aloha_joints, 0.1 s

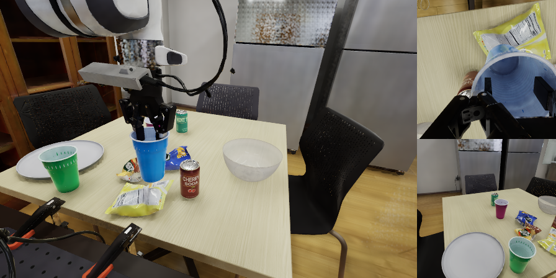R joints 6 -9 -17 -160 -8 152 1, 373 -65 199, 0 -2 -100, 11 99 -2, 53. Camera -8 -325 420, 86 26 -43, 31 -95 4
[0.111, -0.159, -0.304, -2.796, -0.137, 2.649, 0.010, 0.61]

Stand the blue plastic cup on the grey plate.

[0.158, -0.221, -0.242, -2.822, -0.116, 2.606, 0.109, 0.62]
